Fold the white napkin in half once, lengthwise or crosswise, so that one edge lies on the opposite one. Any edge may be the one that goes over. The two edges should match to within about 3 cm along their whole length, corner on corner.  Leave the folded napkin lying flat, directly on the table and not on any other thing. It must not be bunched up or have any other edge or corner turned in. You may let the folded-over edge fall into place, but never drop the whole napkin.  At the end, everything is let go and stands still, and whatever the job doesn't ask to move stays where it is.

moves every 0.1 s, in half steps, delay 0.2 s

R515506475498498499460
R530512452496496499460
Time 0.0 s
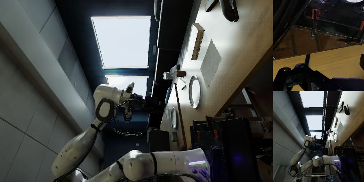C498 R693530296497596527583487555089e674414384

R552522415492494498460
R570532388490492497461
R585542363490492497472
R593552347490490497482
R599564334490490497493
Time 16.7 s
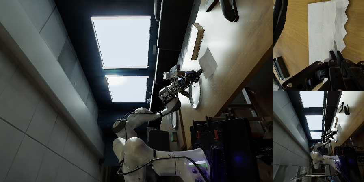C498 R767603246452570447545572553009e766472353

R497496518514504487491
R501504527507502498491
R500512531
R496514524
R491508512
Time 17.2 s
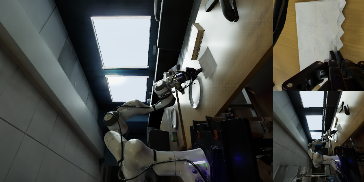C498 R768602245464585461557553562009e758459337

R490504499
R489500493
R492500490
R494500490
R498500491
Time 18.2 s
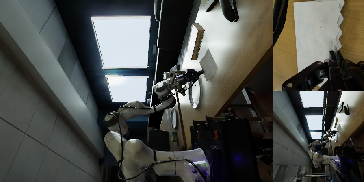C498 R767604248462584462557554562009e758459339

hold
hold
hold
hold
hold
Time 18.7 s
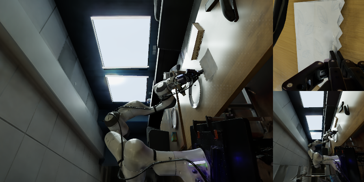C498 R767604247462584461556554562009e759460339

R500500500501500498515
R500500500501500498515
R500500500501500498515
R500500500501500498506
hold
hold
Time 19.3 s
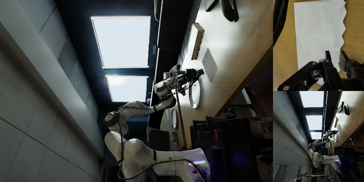C498 R767604247462584461556554562024e759460339

hold
hold
hold
hold
hold
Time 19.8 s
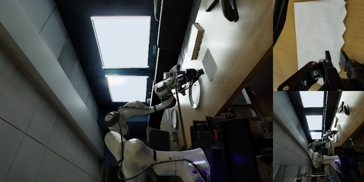C498 R767604247462584461556554562024e759460339

R506476508
R511450513
R519412522500500500540
R520378532499498502540
R520356543501498504540
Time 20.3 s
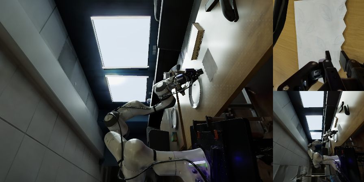C498 R768602247463584461557554562026e758458339

R517346550503498505540
R509360550505498505540
R503378544505498505531
R493418533505498505522
R485452525502498507512
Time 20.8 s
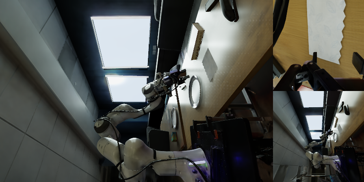C498 R775579250464585460558553561072e752444346

R483476516502498507500
R482488512500498508500
R485490508500498508500
R488490507500498508500
R492488506
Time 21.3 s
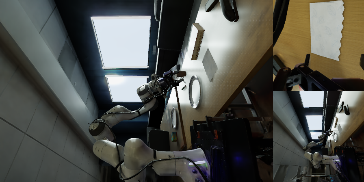C498 R775573253464585462559552562089e747437348

R497490505
R499492504
R499496502
hold
hold
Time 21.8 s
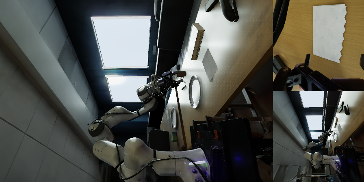C498 R774571254462584461556554563089e747437349

hold
hold
hold
hold
hold
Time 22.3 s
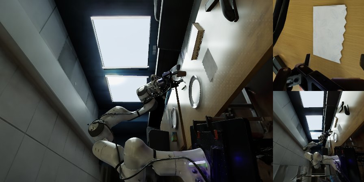C498 R774571254462584461556554563089e746436349

hold
hold
hold
hold
hold
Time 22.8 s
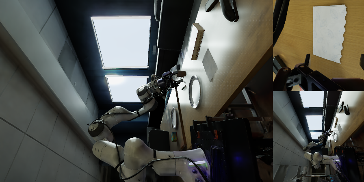C498 R774571254462584461556554562089e746436349

hold
hold
hold
hold
hold
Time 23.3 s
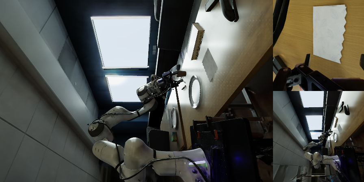C498 R774571254462584462556554562089e746436349

done
